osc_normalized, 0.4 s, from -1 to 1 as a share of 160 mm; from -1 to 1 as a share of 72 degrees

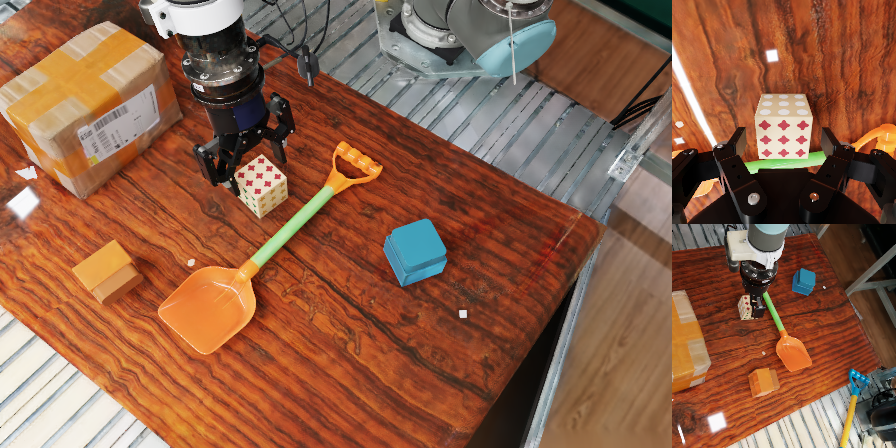R 469 -15 56, 2 20 -98, -99 14 1, 80. Camera 774 341 745, -40 -28 -87, -62 78 4

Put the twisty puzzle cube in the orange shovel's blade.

[-0.003, 0.003, -0.048, 0.000, 0.000, 0.000, 0.09]
